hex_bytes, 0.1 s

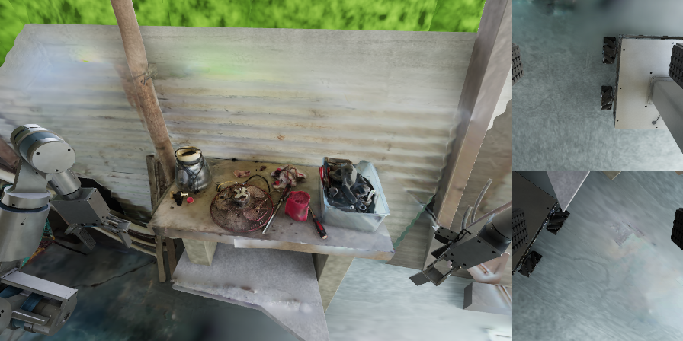R 420 539 274, -2 98 20, 81 -10 57, 93. L -413 573 357, -1 100 1, 100 1 3, 93. Base. Camera 800, 0 63 78, 100 0 0

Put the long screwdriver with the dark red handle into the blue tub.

80080080080080080002380080080080080080001783F80C800
